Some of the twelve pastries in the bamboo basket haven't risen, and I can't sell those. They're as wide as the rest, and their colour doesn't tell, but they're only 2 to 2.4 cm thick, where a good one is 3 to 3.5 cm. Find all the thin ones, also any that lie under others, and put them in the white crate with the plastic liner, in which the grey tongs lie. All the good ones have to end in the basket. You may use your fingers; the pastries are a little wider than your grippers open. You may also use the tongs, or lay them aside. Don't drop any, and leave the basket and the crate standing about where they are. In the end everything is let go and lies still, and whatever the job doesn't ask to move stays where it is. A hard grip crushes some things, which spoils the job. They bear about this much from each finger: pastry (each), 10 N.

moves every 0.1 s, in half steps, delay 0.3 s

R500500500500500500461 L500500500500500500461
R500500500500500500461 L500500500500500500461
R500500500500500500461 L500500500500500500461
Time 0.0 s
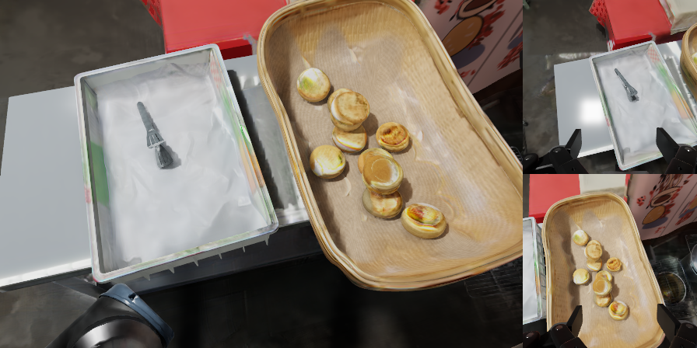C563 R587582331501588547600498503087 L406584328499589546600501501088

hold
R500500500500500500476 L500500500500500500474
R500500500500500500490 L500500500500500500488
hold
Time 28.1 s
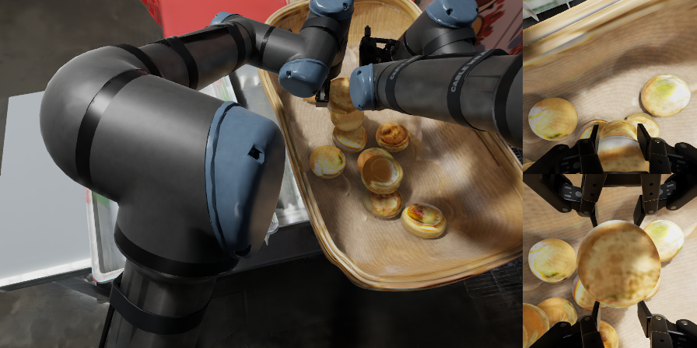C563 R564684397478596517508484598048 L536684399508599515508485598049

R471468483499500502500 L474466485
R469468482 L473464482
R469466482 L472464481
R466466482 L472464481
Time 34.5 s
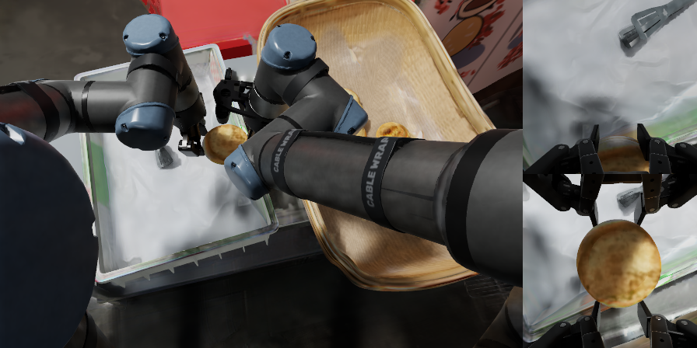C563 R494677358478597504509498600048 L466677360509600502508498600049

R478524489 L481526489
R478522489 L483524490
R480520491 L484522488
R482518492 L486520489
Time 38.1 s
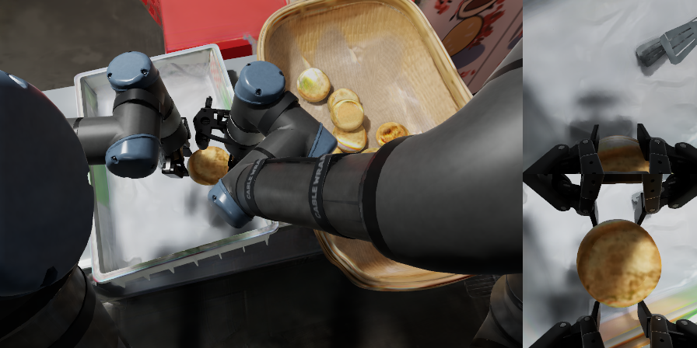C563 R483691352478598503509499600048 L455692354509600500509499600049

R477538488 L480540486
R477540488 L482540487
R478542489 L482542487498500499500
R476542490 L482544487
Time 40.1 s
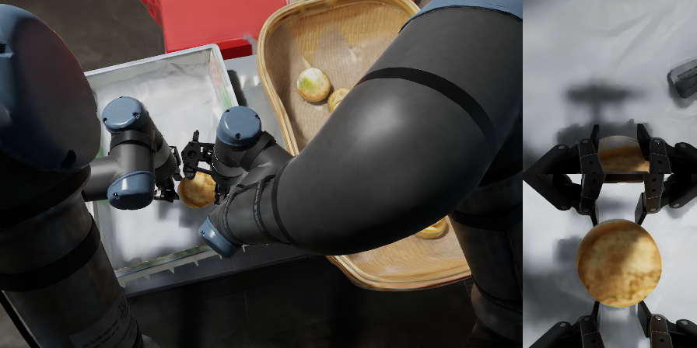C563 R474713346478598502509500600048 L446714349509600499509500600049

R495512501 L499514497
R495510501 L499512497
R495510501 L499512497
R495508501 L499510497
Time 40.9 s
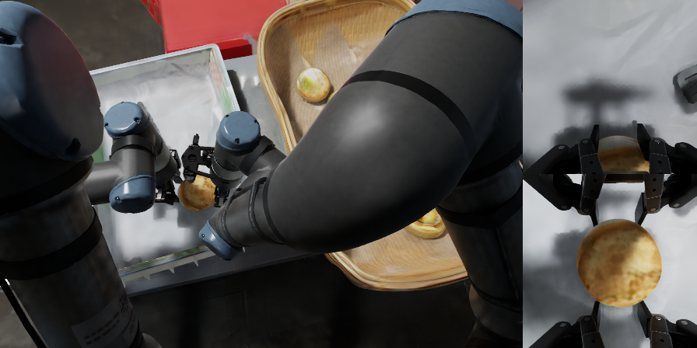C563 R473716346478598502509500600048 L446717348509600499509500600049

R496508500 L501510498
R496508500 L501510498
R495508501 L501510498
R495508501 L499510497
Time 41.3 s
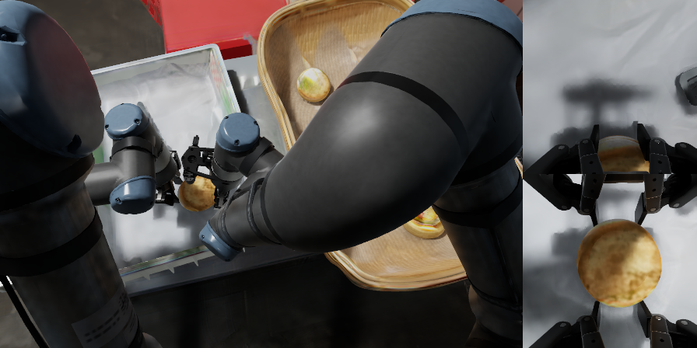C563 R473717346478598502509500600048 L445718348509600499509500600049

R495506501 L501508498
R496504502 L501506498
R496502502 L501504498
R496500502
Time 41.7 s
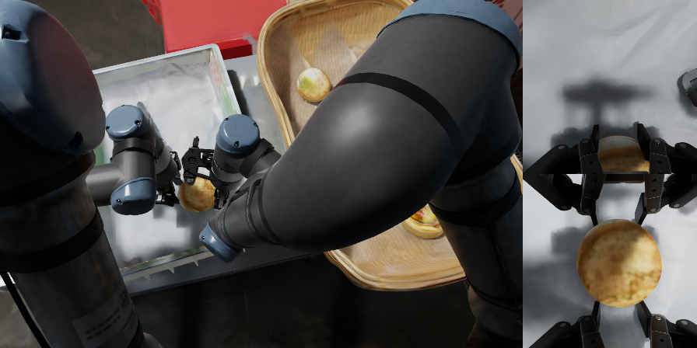C563 R473718346478598502509500600048 L445719348509600499509500600049

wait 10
R502500501 L497502498
R506500501 L491502499
R509498501 L489500498
R512496500 L489498498
R511484502 L491486499
R508472502 L494474499
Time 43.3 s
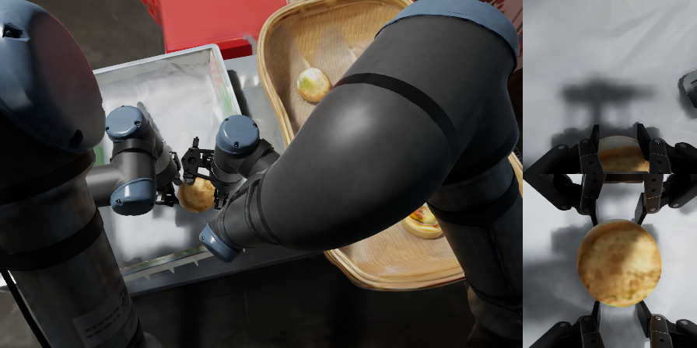C563 R473719346478598502509500600048 L445719348509600499509500600049

R505462503 L497462498
R503456502 L497456498
R503456502 L499456497
R507454504 L503456499
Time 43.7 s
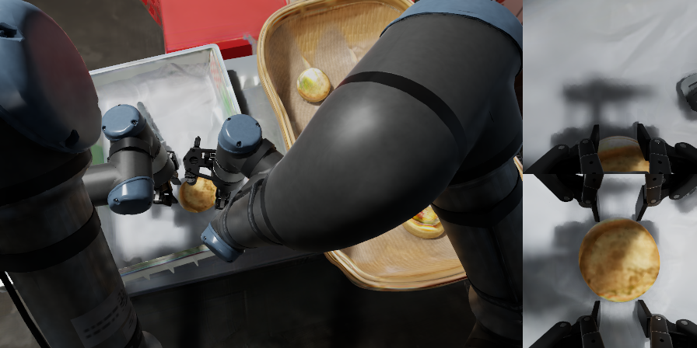C563 R474717346478598502509500600048 L444718348509600499509500600049

R510454506 L508456502
R514454508 L511456504
R517454510 L515454506
R517454510 L515454509
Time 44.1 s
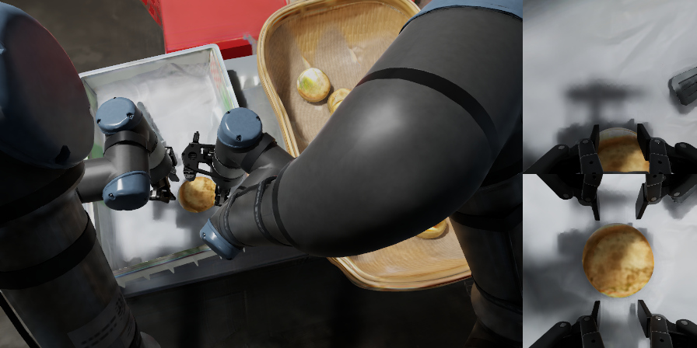C563 R474712346478598502509500600048 L444713348509600499509500600049

R519454511 L517454510
R519452511 L517454510
R516462512 L514462508
R516462512 L515462509
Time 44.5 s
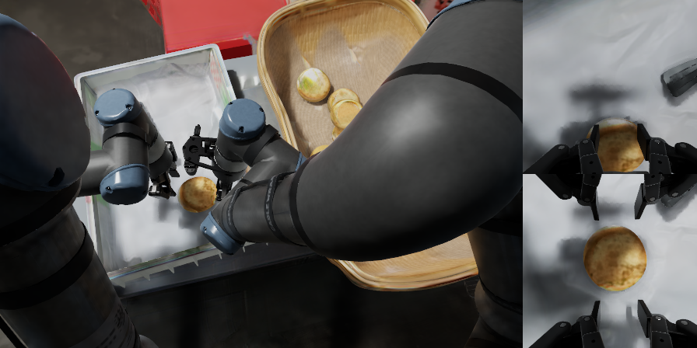C563 R475707346478598502509500600048 L445707349509600499509500600049

R519462511 L515462509
R521460512 L519460511
R522458513 L522458511
R522458513 L522456511
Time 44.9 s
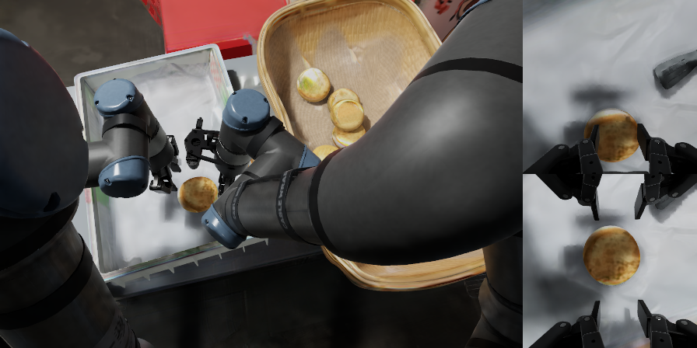C563 R477702348478598502509500600048 L447703350509600499509500600049

R524456514 L523456512
R524456514 L522456513
R521464512 L519464511
R521464512 L519464511
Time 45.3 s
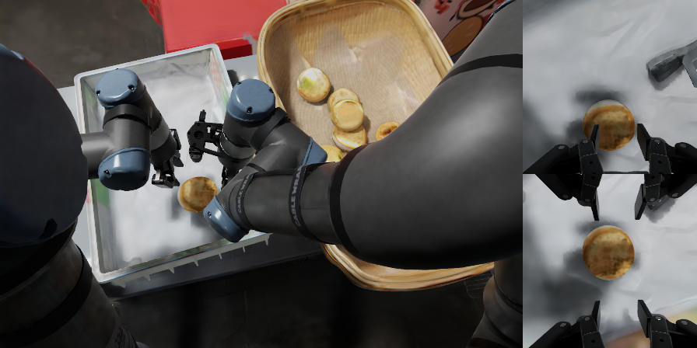C563 R480697349478598502509500600048 L449698351509600499509500600049

R522466513 L521466512
R525464517500502500500 L524464514500502500500
R527462518 L526462515
R527460518 L529462515
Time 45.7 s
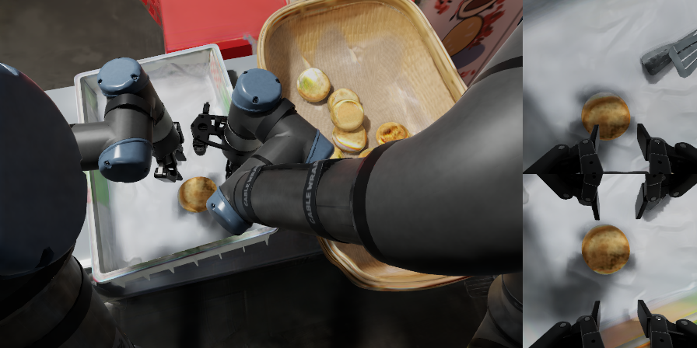C563 R482692350478598502509500600048 L452693353509600499509500600049

R528460519 L529462515
R528460519502502501500 L530462516502502501500
R523466516 L524468514
R523468516 L524468514
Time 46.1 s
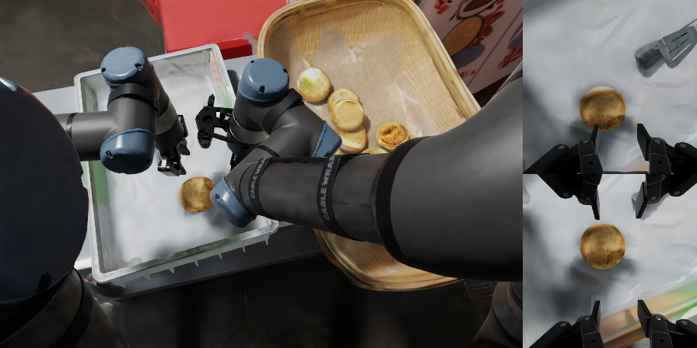C563 R485689351478598502510500600048 L454689354509600499510500600049

R525468517502504501500 L524468514
R528466516 L526468515501502498500
R529464517 L529466517
R529464517 L529464517501504498500
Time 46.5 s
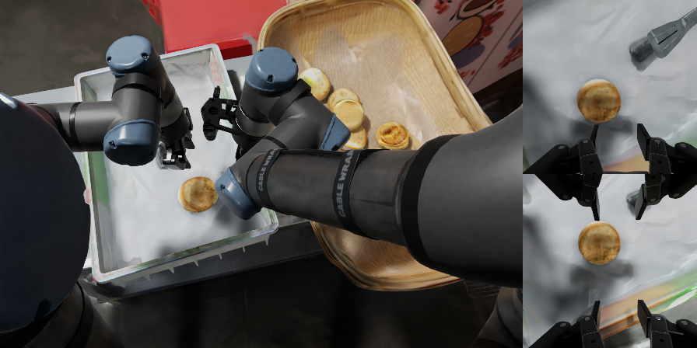C563 R488684353478598503510500599048 L458685356509600499511500599049

R531464518 L531464518
R530464520503502499500 L531464518
R525470517 L526470515
R525470517503504499500 L526470515502502501500
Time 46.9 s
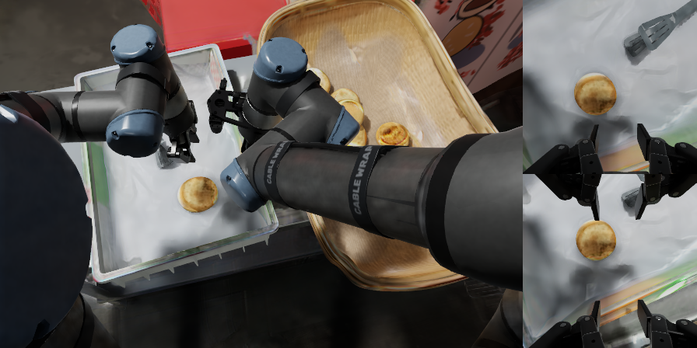C563 R491681355478597503511499599048 L461681358510600500511499599049

R527470518 L528470516
R528468519 L529470517
R531466518502504501500 L531468518502504501500
R533466519 L531468518
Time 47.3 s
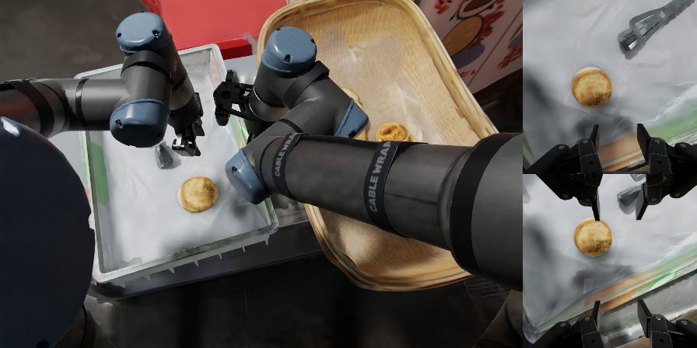C563 R494677356478597504512499599048 L465677360510600500513499599049

R533466519502504501500 L531466518
R533466519 L533466519502504501500
R525470517 L526472515
R527474518503504499500 L529476517
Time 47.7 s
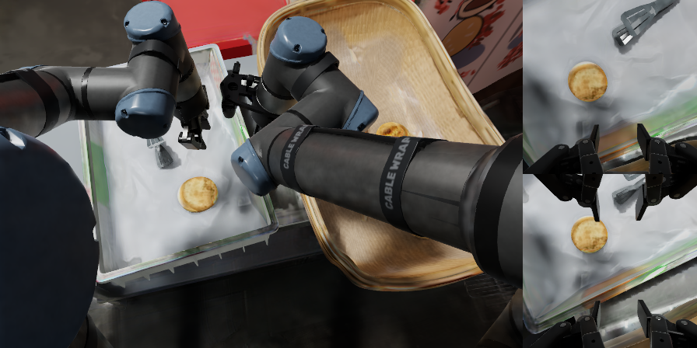C563 R498673358478597505513498599048 L468674362510600500514498599049

R531478518 L531480518503504499500
R534480520504504500500 L534482520
R538482522504506500500 L537484520503504499500
R540482523504506500500 L541486522
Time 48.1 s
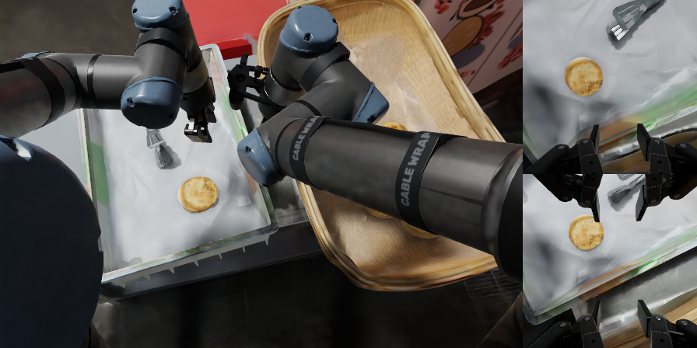C563 R501670360478597505515498599048 L472670364510600501515498599049

R541484522503506499500 L541486522502504501500
R535486519 L535488519
R535488519503504499500 L536490521502506501500
R537490520 L536494521
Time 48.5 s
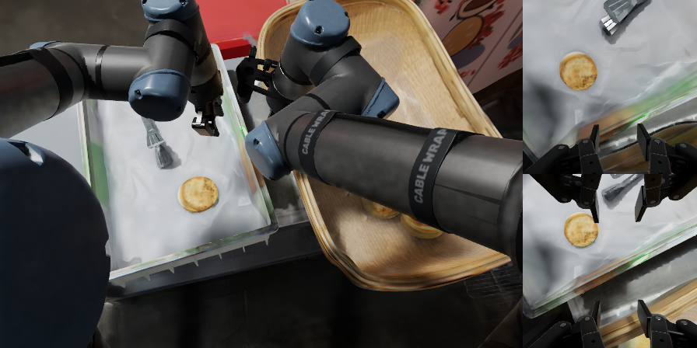C563 R505668362478597507517497599048 L476668367510599502517496599049

R538492522504506500500 L538496522502506501500
R540494523504506500500 L540498523503506499500
R541496524504506500500 L541498524503506499500
R542496523503506499500 L541498524
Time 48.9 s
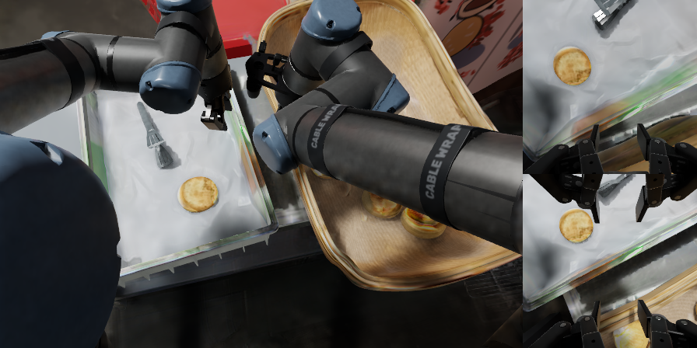C563 R509666364478597508518496598048 L480666370510599503518496598049

R542496523503506499500 L543498525503506499500
R535496519 L536500521
R535498519503506499500 L537500520
R537498520503506499500 L537502520502504501500
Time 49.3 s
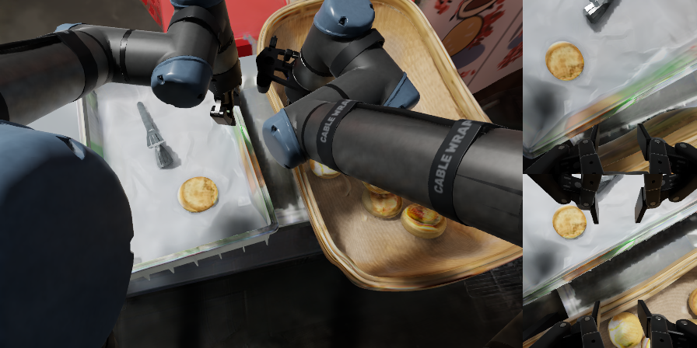C563 R513666367478597510520495598048 L485666372510599503521495598049

R539498521504506500500 L539502521502504501500
R541498522504506500500 L540502523502506501500
R542500523504506500500 L541502524502506501500
R542500523504506500500 L543502525502506501500
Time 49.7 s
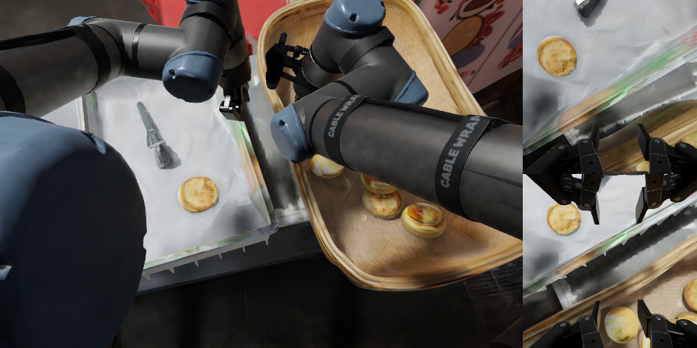C563 R518666369479597511523494597048 L490666375510599504523493597049

R542500523503506499500 L543502525502506501500
R535500519 L534502520
R535500519502504501500 L534502520502504501500
R537500520502504501500 L536502521503504499500
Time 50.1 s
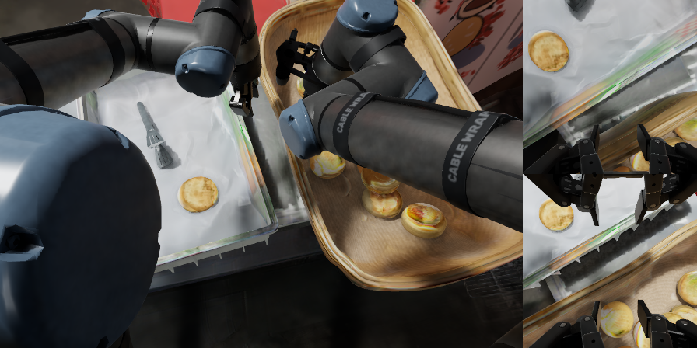C563 R522666371479597513525493597048 L494666378510599505525493597049

R538500522503506499500 L538502522503506499500
R540500523503506499500 L540502523503506499500
R540502523503506499500 L541502524503506499500
R541502524504506500500 L543502525502506501500
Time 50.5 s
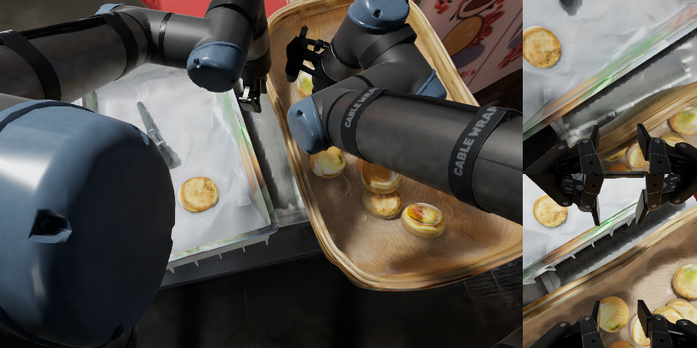C563 R527666373479597514527492596048 L499666381510599506527492596049

R541502524504506500500 L543502525502506501500
R534500520 L536502521
R535502519 L534504520
R537502520503504499500 L536504521502504501500
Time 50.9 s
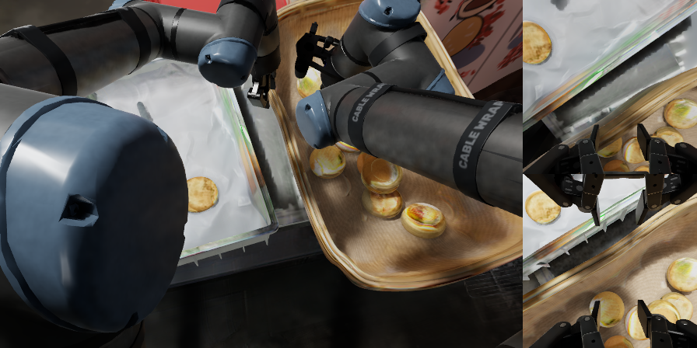C563 R531666375480597515529491595048 L503666383510599507529490595049

R539502521503506499500 L539504521
R542502523503506499500 L541504522503506499500
R542502523503506499500 L542504523503506499500
R544502524503506499500 L541504524503506499500
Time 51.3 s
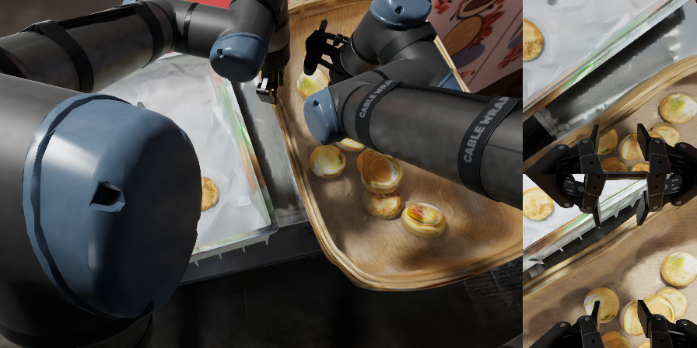C563 R535666378480596517531490595048 L508666387510599507531490595049

R543502525503506499500 L543504525502506501500
R536502521 L534504520
R534506520 L534508520
R534510520503504499500 L534514520502504501500
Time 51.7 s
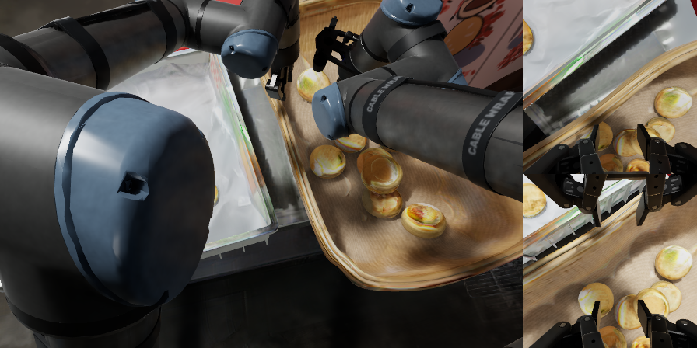C563 R539666380480596518533489594048 L513666389511599508533489594049

R536514521 L537518520
R538518522503504499500 L539520521
R540518523 L538520522503504499500
R536518521502504501500 L536520521
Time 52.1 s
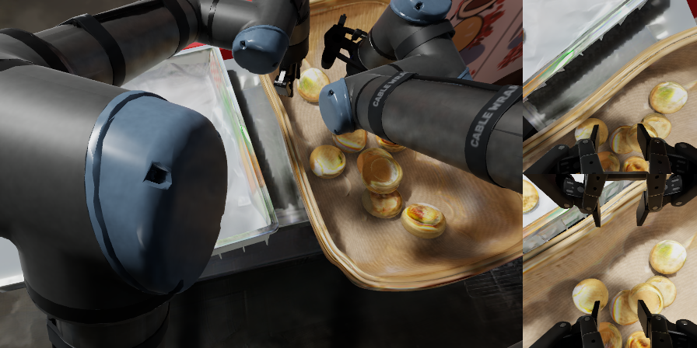C563 R544667382481596519534489593048 L517666392511599509534488593049

R535522519 L534524520
R534526518502504501500 L533528519500504500500
R532530517 L531532518
R531534518 L531536518
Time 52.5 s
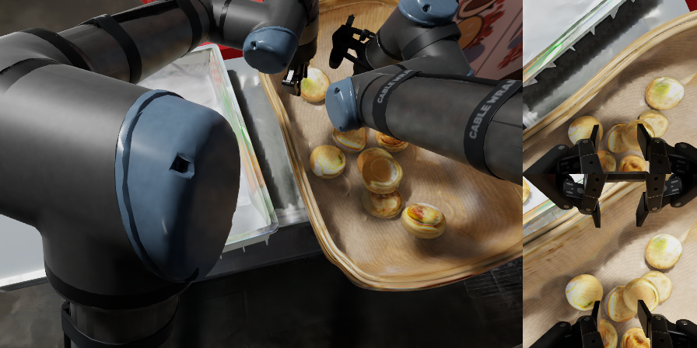C563 R548669384481596520535488593048 L522668394511599509536487593049

R531536518503504499500 L530538516502504501500
R531538518 L530538516
R531536518 L530538516
R527530514 L522530513
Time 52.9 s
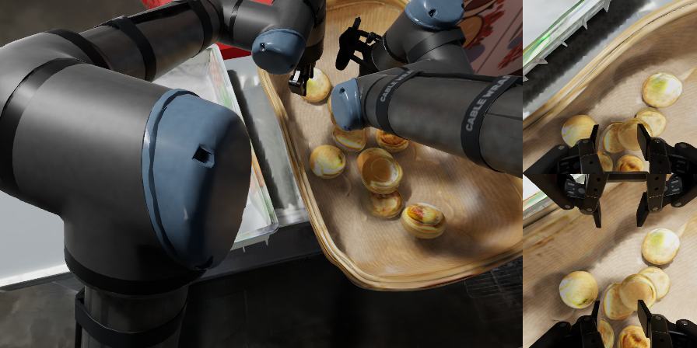C563 R552672386481596521537488592048 L526672397511599509537487592049

R525530513 L522532513
R525530513 L522532513
R526534515502502501500 L524536514
R528536516 L526538515500502500500
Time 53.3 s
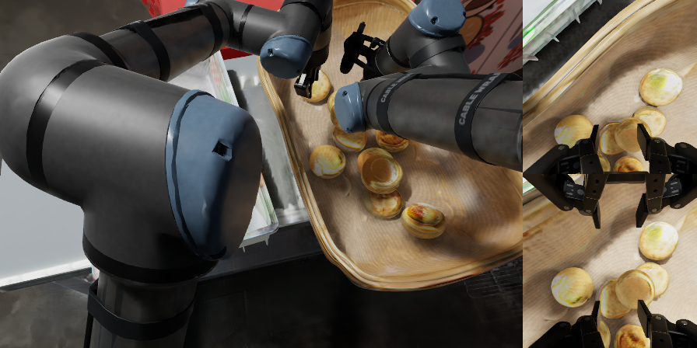C563 R555676388481596521538487592048 L529676399511599510538487591049

R529538517 L528540516
R529538517503504499500 L528540516
R529538517 L529540515
R524532514 L523534512
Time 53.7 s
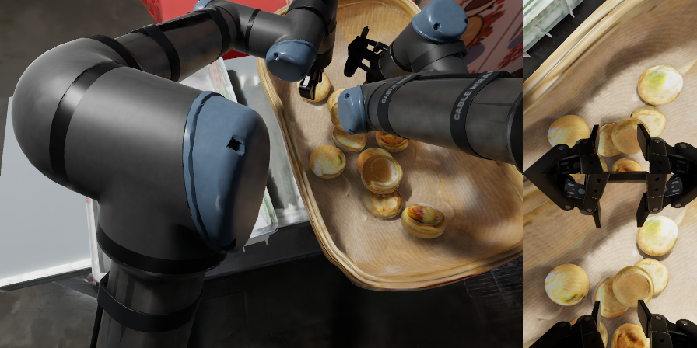C563 R558680390481596522538487591048 L532680400511599510538486591049

R526532515 L523534512502502501500
R526532515 L523536512
R528534516 L524538514
R528536516 L526540515
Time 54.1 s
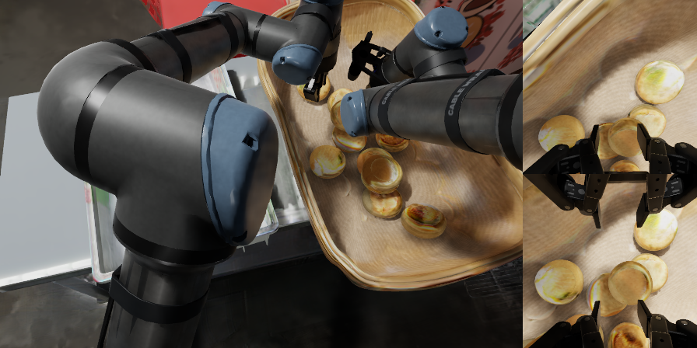C563 R561684391481596523539486591048 L535684402511599510539486591049

R529538517 L526540515
R530538516 L526540515
R529536515 L527538514
R525532513 L523534512
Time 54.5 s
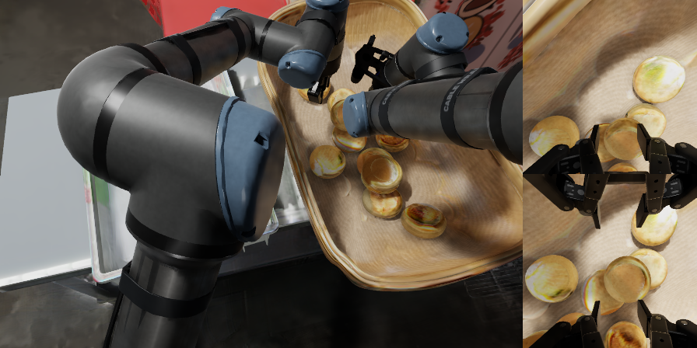C563 R564689393482596523540486591048 L538688404511599511540486591049

R522532513 L520534509
R519530511 L515532509
R517528510 L514530508
R515526509 L512530507
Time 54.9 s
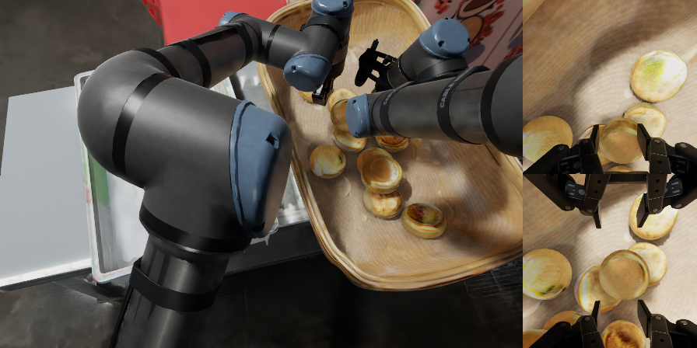C563 R567693394482596523540486591048 L541692406511599511540486591049

R514524508 L510528506
R512522507 L509526505
R512520507 L509522505
R510518506 L507520504
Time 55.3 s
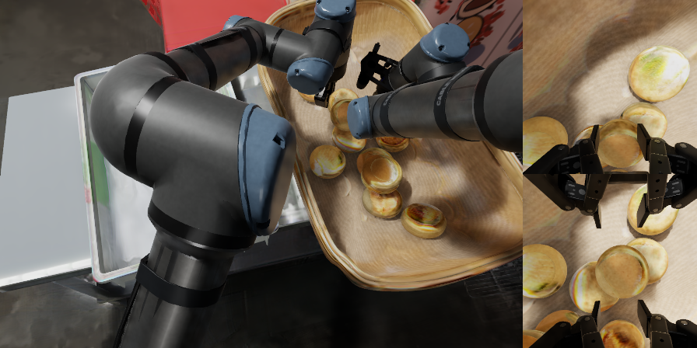C563 R568696395482596523540486591048 L543696407511599511540486591049

R510518506 L508518502
R509516505 L508518502
R509514505 L506516501
R509512505 L505516503
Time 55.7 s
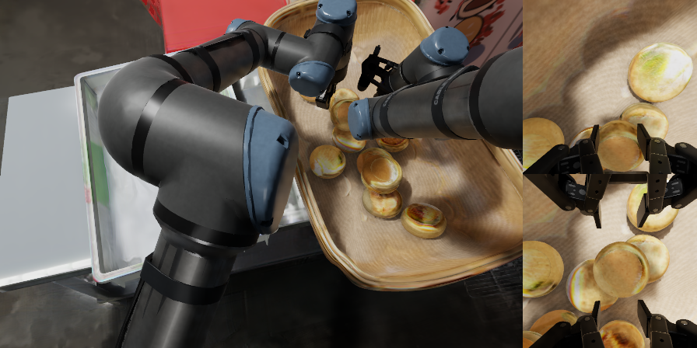C563 R570699396482596523540486591048 L544698407511599511540486591049

R509512505 L505514503
R507510504 L503512502
R507510504 L503512502
R507508504 L503512502
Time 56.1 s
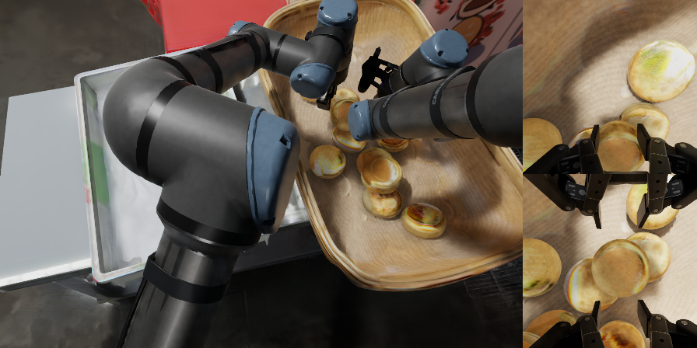C563 R570700396482596523540486591048 L545700407511599511540486591049

R507508504 L503512502
R507508504 L503510502
R507508504 L503510502
R507508504 L504510500
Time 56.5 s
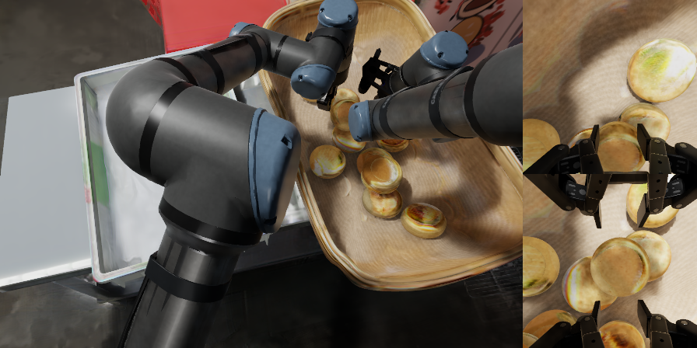C563 R571701396482596523540486591048 L545701408511599511540486591049

R507508504 L504510500
R507508504 L504512500
R507508504 L503512502500502500500
R505508503 L502510501
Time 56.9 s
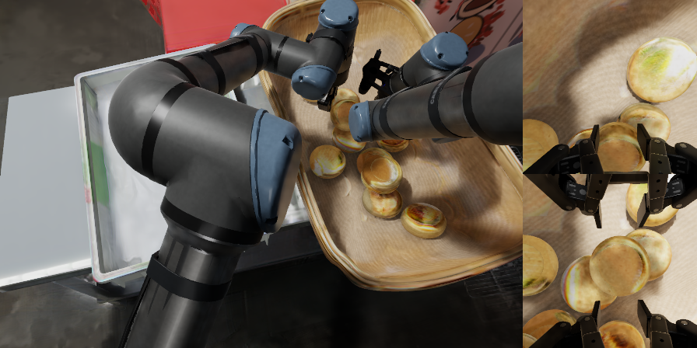C563 R571702397482596523540486591048 L546702408511599511540486591049

R505506503 L502508501
R505504503 L500506500
R503502502 L500504500
R503502502
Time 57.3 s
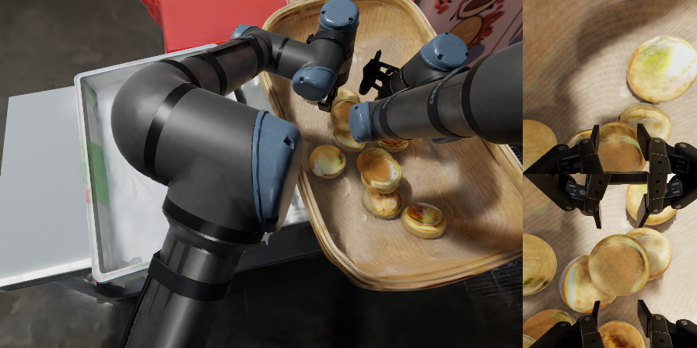C563 R571703397482596523540486591048 L546703408511599511540486591049

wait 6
R501506503 L502506501
R501514503 L501514503
R501520505502502501500 L502518504
R501522505 L501522505
R501522505 L501522505503500499500
